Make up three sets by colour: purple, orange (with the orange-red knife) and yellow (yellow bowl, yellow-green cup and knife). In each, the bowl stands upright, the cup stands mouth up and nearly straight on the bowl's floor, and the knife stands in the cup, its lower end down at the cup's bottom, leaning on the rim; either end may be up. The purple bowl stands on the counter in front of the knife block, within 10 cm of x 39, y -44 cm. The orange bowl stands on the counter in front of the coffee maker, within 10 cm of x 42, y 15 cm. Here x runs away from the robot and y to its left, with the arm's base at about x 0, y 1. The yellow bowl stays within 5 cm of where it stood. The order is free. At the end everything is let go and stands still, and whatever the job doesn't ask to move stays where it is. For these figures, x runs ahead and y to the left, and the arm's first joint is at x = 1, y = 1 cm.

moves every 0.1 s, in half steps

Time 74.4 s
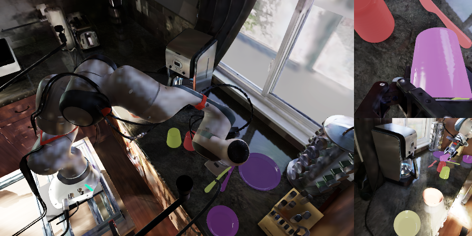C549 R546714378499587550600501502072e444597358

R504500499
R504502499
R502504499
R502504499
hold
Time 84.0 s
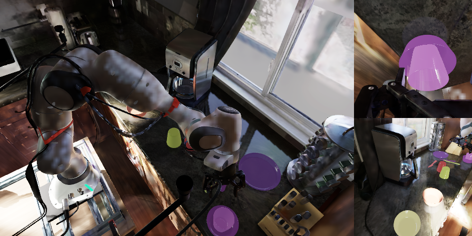C549 R543701323503591459600500508089e434590363

R484502527551482505500
R484502535551482505500
R485502539551482507500
R482504548550482510500
R477504554551484512500
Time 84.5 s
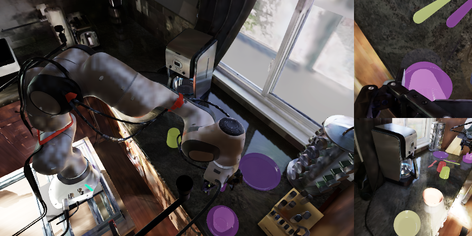C549 R540702330503600492598499519089e431588358

R475502569549484514500
R475500577550482516500
R477498587548484516500
R478498590543484516500
R483500577535488516500
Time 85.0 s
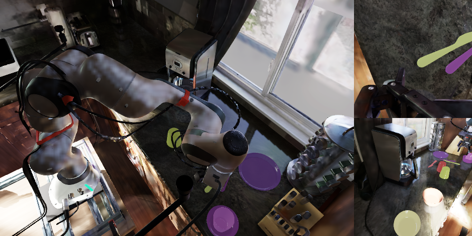C549 R535702346495597522595498530089e431588357

R483504579533488516500
R484506581534490518500
R487510578533490516500
R488512580534490518500
R486512582534488520500
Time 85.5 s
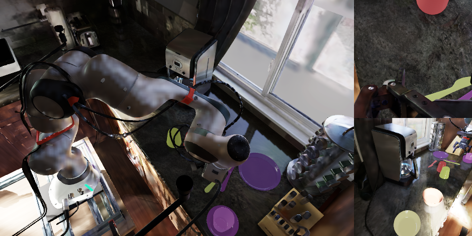C549 R530702363485590541593498538089e433589357

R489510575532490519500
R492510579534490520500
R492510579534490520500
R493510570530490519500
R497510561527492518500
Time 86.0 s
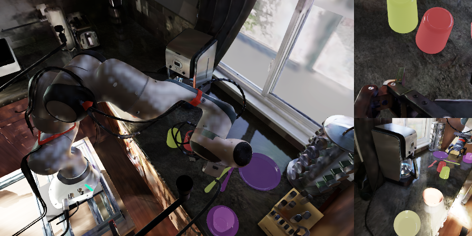C549 R526703379474578556590498544089e438593357

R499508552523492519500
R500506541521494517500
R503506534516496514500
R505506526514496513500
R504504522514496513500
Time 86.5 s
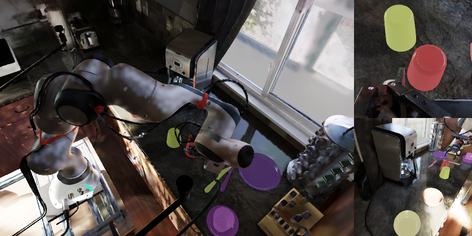C549 R524703387467571563588498548089e442596357

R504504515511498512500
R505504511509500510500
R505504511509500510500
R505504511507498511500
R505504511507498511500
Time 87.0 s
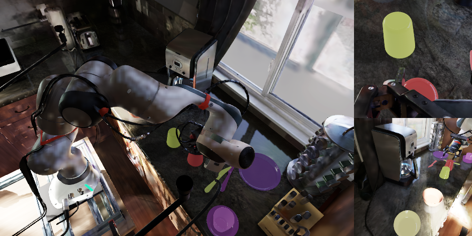C549 R524703390465567565587498549089e444597357

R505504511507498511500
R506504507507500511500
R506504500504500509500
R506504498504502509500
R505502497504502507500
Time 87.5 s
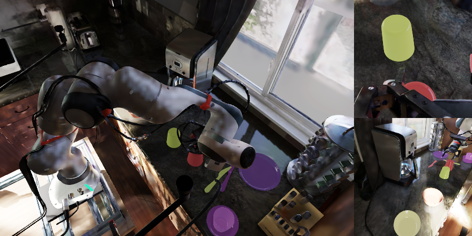C549 R524704392463566566587498550089e445598357

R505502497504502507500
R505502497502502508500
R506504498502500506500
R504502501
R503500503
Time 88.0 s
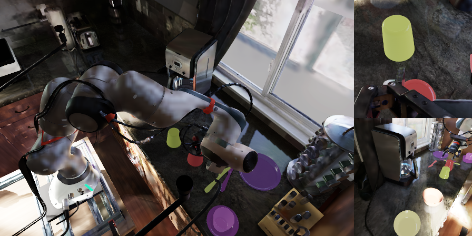C549 R524704391461563567586499550089e447600356

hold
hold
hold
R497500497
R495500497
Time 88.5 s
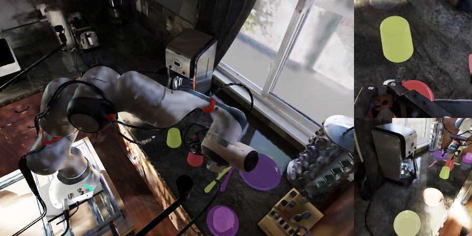C549 R525704391461563567587500550089e448601355

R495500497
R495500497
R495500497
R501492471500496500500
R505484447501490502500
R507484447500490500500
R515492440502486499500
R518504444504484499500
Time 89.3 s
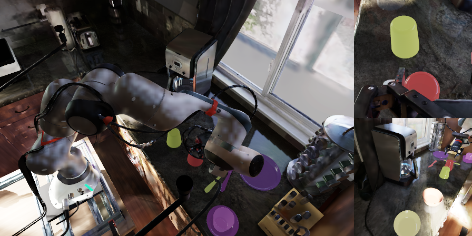C549 R525700384459562567585501552089e448601353

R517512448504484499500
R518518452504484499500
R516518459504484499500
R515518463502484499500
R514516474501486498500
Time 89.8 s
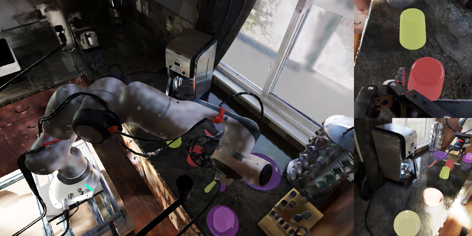C549 R527701377454560565582502557089e453606350

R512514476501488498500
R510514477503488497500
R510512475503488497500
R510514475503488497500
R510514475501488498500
